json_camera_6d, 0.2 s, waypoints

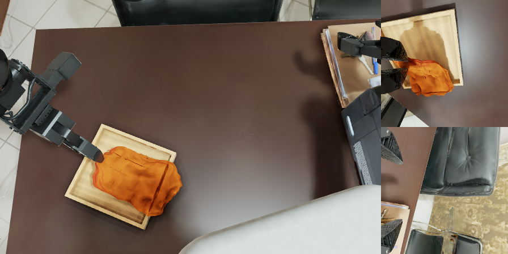R 373 -226 753, -27 -52 81, 94 -31 11, 92. L -208 69 741, 46 53 71, 74 21 -64, 10. Camera 831, 0 -33 -94
{"right": {"position": [0.373, -0.226, 0.753], "rotation": [-0.193, -0.792, -0.579, 0.943, -0.312, 0.113], "gripper": 0.092}, "left": {"position": [-0.208, 0.069, 0.741], "rotation": [0.487, -0.822, 0.294, 0.743, 0.213, -0.635], "gripper": 0.010}}

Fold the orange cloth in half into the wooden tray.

{"right": {"position": [0.373, -0.226, 0.753], "rotation": [-0.193, -0.792, -0.579, 0.943, -0.312, 0.113], "gripper": 0.092}, "left": {"position": [-0.230, 0.059, 0.742], "rotation": [0.488, -0.824, 0.290, 0.757, 0.234, -0.610], "gripper": 0.000}}
